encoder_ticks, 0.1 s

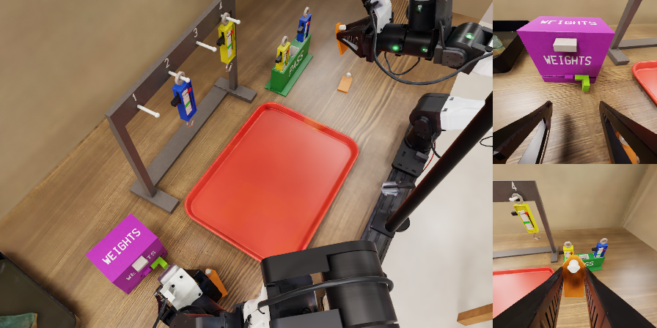R joints -5 29 28 -19 2 0, 263 -277 247, 93 -12 -34, -12 -99 1, 29. L joints 37 100 18 42 39 26, 319 354 44, 86 -15 -49, -15 -99 3, 65. Camera 110 415 794, 26 -44 -86, -86 -51 0
1989,2382,2367,1835,2070,2053,29,2467,3190,2254,2529,2490,2345,65

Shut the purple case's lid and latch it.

1989,2382,2367,1835,2070,2053,19,2443,3188,2268,2527,2462,2344,65
